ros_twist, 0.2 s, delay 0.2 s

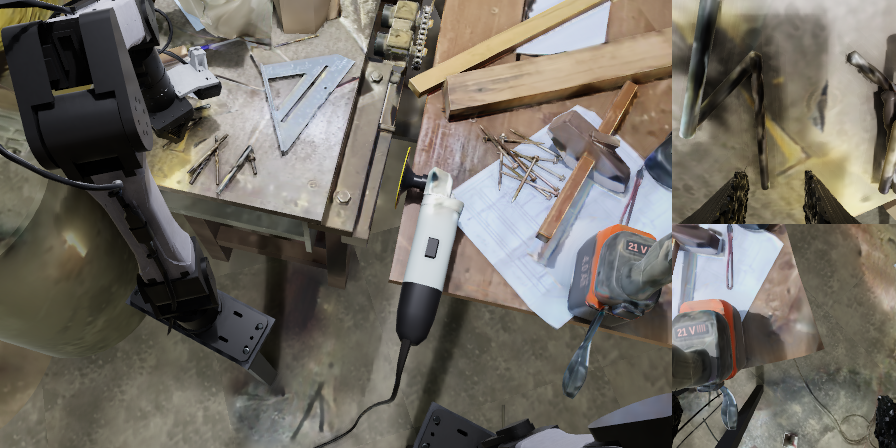R 273 -394 302, 44 2 -90, -1 -100 -2, 94. L 232 426 24, -4 -3 -100, -38 -92 4, 30. Camera -70 -31 801, 33 17 -93, 46 -89 0

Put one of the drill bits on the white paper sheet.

right_twist: {linear: {x: 0.000, y: 0.000, z: 0.000}, angular: {x: 0.00, y: 0.00, z: 0.00}}
right_gripper: {position: 0.094}
left_twist: {linear: {x: -0.005, y: -0.001, z: -0.029}, angular: {x: 0.00, y: 0.00, z: 0.00}}
left_gripper: {position: 0.029}
